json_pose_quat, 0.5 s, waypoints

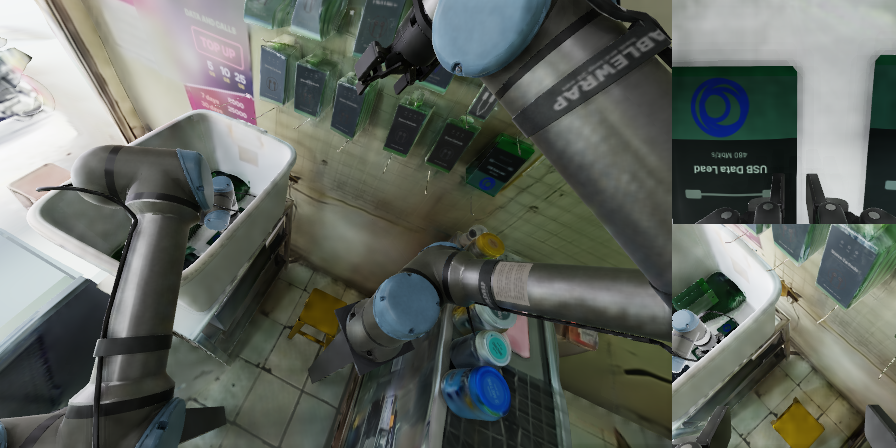R 370 -353 435, 48 3 -88, 2 -100 -2, 88. L 631 -14 -344, 0 0 -100, 68 -73 0, 17. Camera -59 -40 663, 49 -36 -80, -37 -91 19
{"right": {"position": [0.370, -0.353, 0.435], "rotation": [0.011, -0.969, -0.010, -0.247], "gripper": 0.088}, "left": {"position": [0.631, -0.014, -0.344], "rotation": [0.001, 0.931, 0.366, -0.003], "gripper": 0.017}}

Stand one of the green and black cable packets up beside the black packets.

{"left": {"position": [0.647, -0.024, -0.342], "gripper": 0.018}}
